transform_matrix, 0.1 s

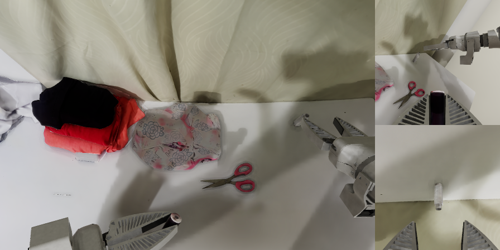R 577 -297 118, 75 -1 -66, 1 100 -1, 70. L 364 64 153, 32 -92 -23, -76 -39 52, 21. Camera 383 36 629, 35 -3 -94, -2 -100 2
right matrix: -0.661 0.005 0.751 0.577 -0.001 1.000 -0.008 -0.297 -0.751 -0.006 -0.661 0.118; gripper: 0.070
left matrix: 0.571 -0.757 0.317 0.364 -0.012 -0.394 -0.919 0.064 0.821 0.521 -0.234 0.153; gripper: 0.021

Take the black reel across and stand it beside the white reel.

right matrix: -0.660 0.005 0.751 0.577 -0.001 1.000 -0.008 -0.297 -0.751 -0.006 -0.660 0.118
left matrix: 0.651 -0.601 0.464 0.392 0.301 -0.357 -0.884 0.056 0.697 0.716 -0.052 0.182; gripper: 0.014
